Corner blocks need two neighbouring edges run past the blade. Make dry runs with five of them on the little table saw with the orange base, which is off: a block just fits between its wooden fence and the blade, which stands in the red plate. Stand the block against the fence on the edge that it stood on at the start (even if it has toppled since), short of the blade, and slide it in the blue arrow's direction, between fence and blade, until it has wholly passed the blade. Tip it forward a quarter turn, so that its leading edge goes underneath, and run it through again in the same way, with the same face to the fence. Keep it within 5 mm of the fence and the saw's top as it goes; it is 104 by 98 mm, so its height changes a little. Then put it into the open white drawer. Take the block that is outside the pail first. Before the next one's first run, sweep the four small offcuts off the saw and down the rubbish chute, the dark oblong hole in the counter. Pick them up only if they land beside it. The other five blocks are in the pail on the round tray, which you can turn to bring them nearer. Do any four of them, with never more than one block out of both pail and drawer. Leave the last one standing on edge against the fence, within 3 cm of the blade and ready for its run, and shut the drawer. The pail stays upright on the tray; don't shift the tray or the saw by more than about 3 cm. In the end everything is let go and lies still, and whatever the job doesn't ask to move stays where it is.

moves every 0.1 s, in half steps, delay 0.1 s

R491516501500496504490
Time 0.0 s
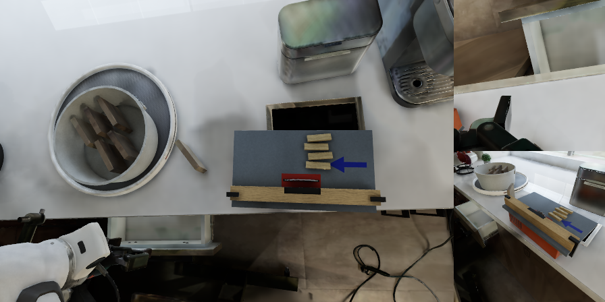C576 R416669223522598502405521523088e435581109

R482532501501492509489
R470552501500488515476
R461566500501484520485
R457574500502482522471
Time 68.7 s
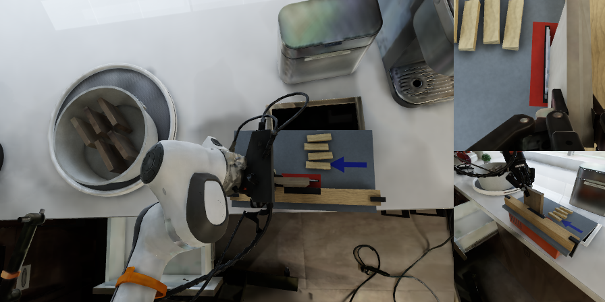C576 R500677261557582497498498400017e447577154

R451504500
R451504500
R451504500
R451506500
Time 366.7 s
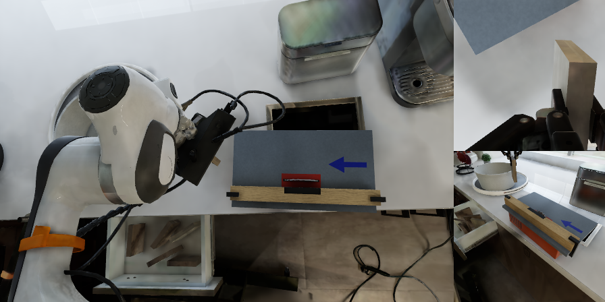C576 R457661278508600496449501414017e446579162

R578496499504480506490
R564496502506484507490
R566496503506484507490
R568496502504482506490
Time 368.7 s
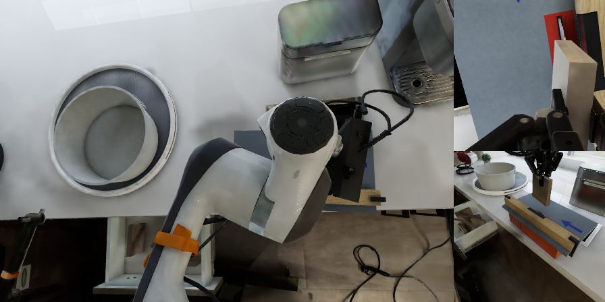C576 R514665267508600499475501403017e455580162

R593500527505480504490
R578500527505482504490
R581500528505482504490
R586500528505482504490
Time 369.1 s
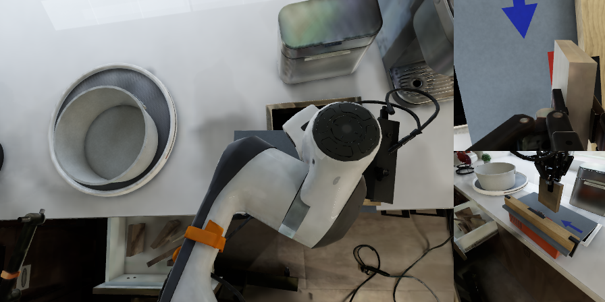C576 R526665265508600499482501402017e459581165

R595500525505480504490
R579500528505484504490
R583504525505484504490
R586506526503482503490
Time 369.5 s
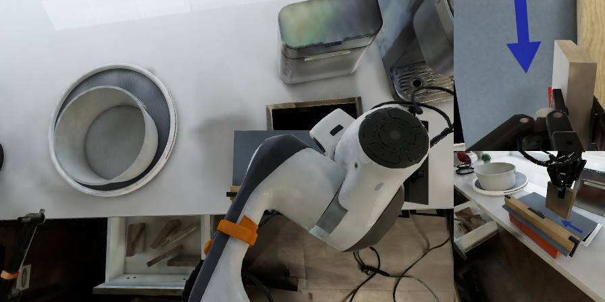C576 R536666264507600500487501401017e462583167

R578506525503482503490
R570518524503484503490
R559528524503486503490
R542542524501488503490
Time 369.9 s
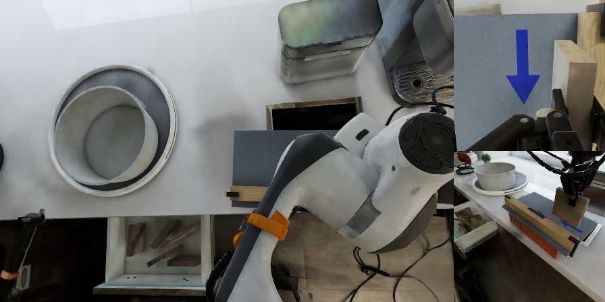C576 R547668263507600500492501400017e466585170

R530546523501490503490
R521542523503492503490
R514532514503492503490
R510522506506492502490
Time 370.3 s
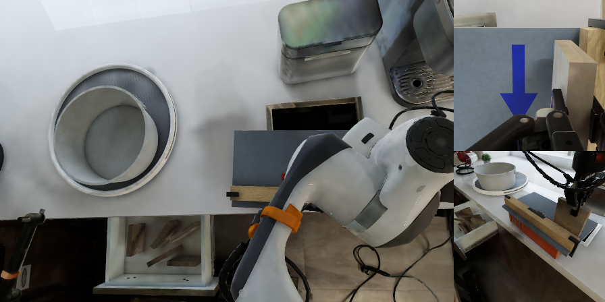C576 R550675262507600498494499400017e469587173

R506514500506492502490
R505508498506494502490
R501502503506494502490
R497498501506494502490
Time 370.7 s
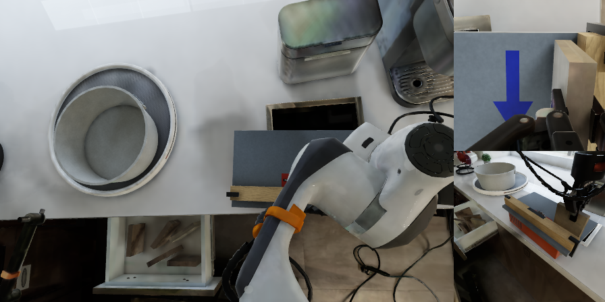C576 R551678261506600498494498400017e469588173

R496498499506494502490
R495498496506494502490
R495498496506494500490
R497496501506494500490
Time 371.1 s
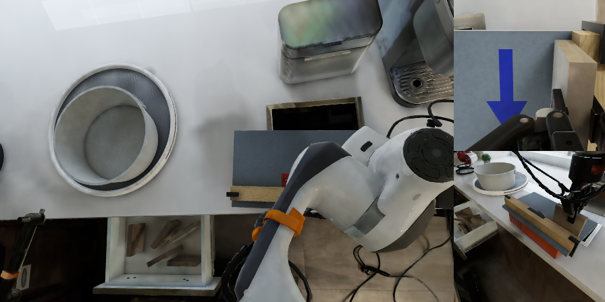C576 R550679259506600498494498400017e469587172

R499494504506494502490
R499496504504494501490
R500496504504494501490
R500496504504494501490
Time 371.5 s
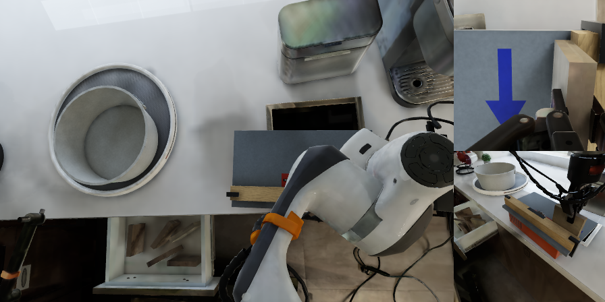C576 R550679259507600499494499400017e468587171

R500496504504494501490
R500496504
R500496506
R500498506
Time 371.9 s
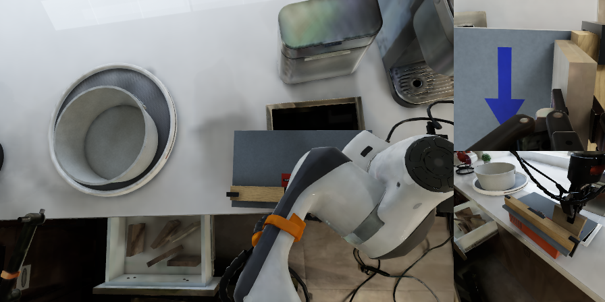C576 R550679258506600500497500400017e468586171

R498500506
R499500504
hold
hold
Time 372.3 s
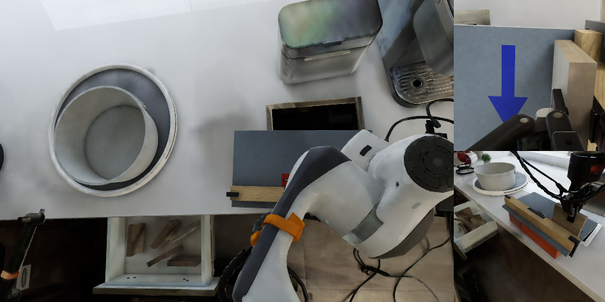C576 R550679259506600501497501400017e468586171

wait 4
R494500500
R487500499499500502490
R484500498
R478500495
R481498494
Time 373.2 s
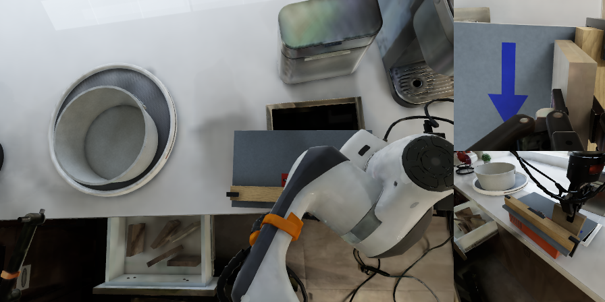C576 R548679259506600501498501400017e468586171

R485498494
R491496496
R494498498
R496498499
